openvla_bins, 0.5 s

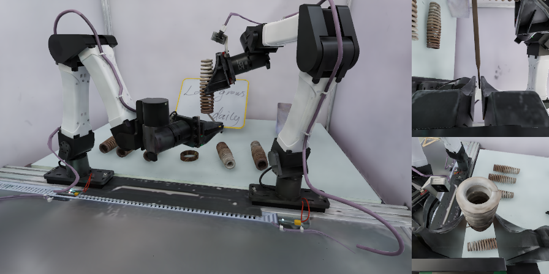R 4 -157 786, -96 28 10, -1 -35 94, 48. L 29 -30 677, 65 -27 71, -1 -94 -35, 4. Camera 403, 0 -93 -36

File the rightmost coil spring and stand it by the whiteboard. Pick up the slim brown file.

128 128 128 128 128 128 10 125 107 182 129 95 115 0
